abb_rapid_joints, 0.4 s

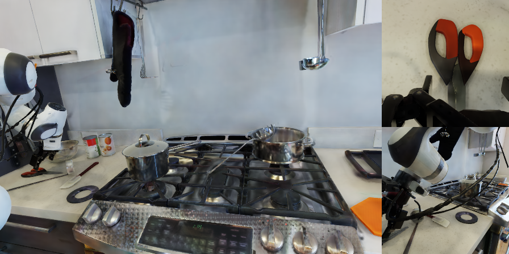R joints 36 26 22 -109 38 152 84, 620 -352 44, 55 17 -82, 43 -90 10, 88. Camera -593 -25 438, 61 -74 -26, -79 -61 -10
MoveAbsJ [35.6,26.1,21.9,-109.2,38.0,151.8,83.9], vmax, fine, tool0;
g_MoveTo 88.2;

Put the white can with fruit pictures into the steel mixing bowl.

MoveAbsJ [49.1,20.8,5.0,-100.5,2.0,135.4,103.5], vmax, fine, tool0;
g_MoveTo 87.9;
